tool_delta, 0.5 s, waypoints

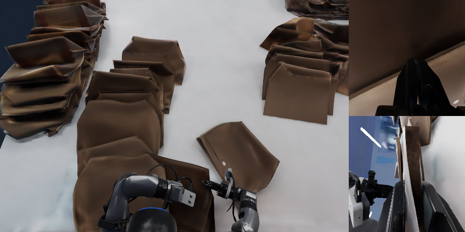R 146 928 200, -93 2 37, 9 98 18, 15. L 0 928 140, -9 100 0, -28 -2 -96, 0. Camera 1028, 2 87 49, 100 -2 0

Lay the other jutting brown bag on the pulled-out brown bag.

R500500500500500500485 L476505505499499500500
